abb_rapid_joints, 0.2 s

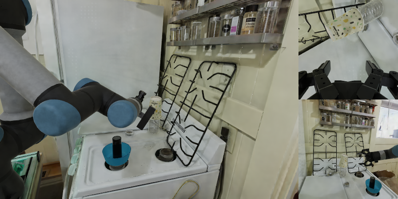R joints -220 -90 130 -106 -15 4, 517 55 235, 53 81 -23, -52 9 -85, 70. Camera 234 -558 478, 47 83 -31, 88 -48 5
MoveAbsJ [-219.7,-90.0,130.3,-105.7,-15.1,3.6], vmax, fine, tool0;
g_MoveTo 70.1;

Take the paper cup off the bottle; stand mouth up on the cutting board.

MoveAbsJ [-214.8,-80.2,126.3,-98.5,1.5,24.9], vmax, fine, tool0;
g_MoveTo 70.2;
